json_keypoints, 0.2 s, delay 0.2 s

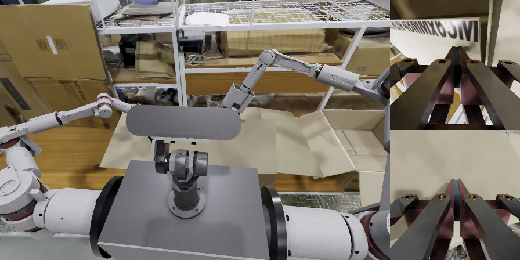R 492 -59 406, -10 44 -89, -5 89 45, 0. L 594 197 311, 37 -59 -72, 15 80 -58, 0. Base. Head 0 47. Camera -113 -43 981, 71 10 -70, 10 -99 -3
{"right": {"points": [504.2, -111.5, 512.5, 492.5, -67.6, 401.0, 491.4, -49.7, 410.0]}, "left": {"points": [549.4, 267.6, 396.9, 595.5, 205.0, 304.9, 592.5, 189.0, 316.5]}, "base": [0.0, 0.0, 0.000], "head": [0.000, 0.818]}

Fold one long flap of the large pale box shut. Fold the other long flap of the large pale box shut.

{"right": {"points": [511.0, -116.8, 497.3, 500.6, -71.9, 386.1, 499.5, -54.1, 395.2]}, "left": {"points": [548.0, 265.4, 375.9, 593.2, 205.3, 281.9, 590.2, 188.9, 293.0]}}
